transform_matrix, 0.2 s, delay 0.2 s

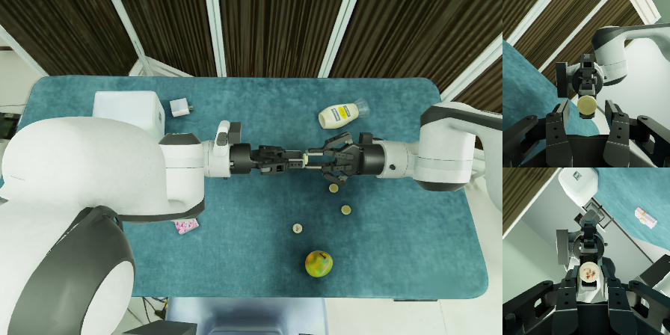R 500 -118 207, -8 100 0, -71 -6 -70, 24. L 496 -76 208, 9 -100 0, -70 -6 71, 44. Camera 204 10 854, 37 3 -93, 9 -100 1
right matrix: 0.700 -0.709 -0.083 0.500 0.055 -0.062 0.997 -0.118 -0.712 -0.702 -0.005 0.207; gripper: 0.024
left matrix: 0.706 -0.703 0.089 0.496 0.061 -0.065 -0.996 -0.076 0.706 0.708 -0.003 0.208; gripper: 0.044

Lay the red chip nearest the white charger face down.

right matrix: 0.700 -0.709 -0.083 0.499 0.055 -0.062 0.997 -0.118 -0.712 -0.702 -0.004 0.207; gripper: 0.000
left matrix: 0.706 -0.702 0.091 0.497 0.060 -0.068 -0.996 -0.083 0.706 0.709 -0.006 0.207; gripper: 0.040
